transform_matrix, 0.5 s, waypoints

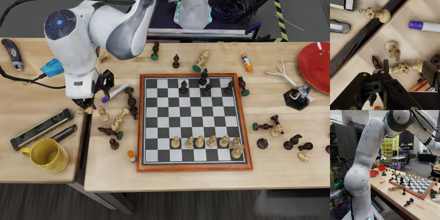R 543 -356 110, -2 2 -100, -71 71 3, 51. Camera 947 -159 844, -45 1 -89, 2 100 1
matrix: -0.709 -0.705 -0.021 0.543 -0.705 0.709 0.017 -0.356 0.002 0.027 -1.000 0.110; gripper: 0.051

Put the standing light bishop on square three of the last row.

matrix: -0.703 -0.711 -0.002 0.551 -0.711 0.703 0.000 -0.363 0.001 0.001 -1.000 0.106
